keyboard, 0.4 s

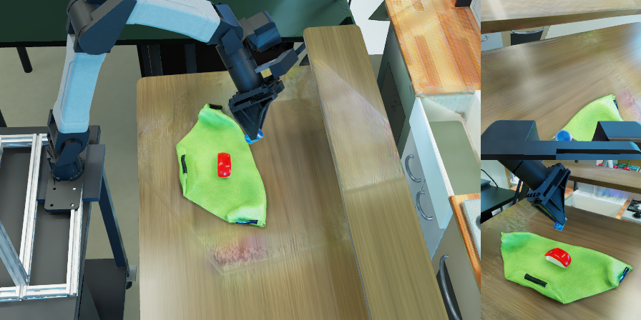R 27 1082 924, 45 73 -52, -35 -39 -85, 18. Camera 1148, 0 79 62, 100 0 0

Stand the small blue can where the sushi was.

> d16 f3 s44 k5 e10 l12 x14
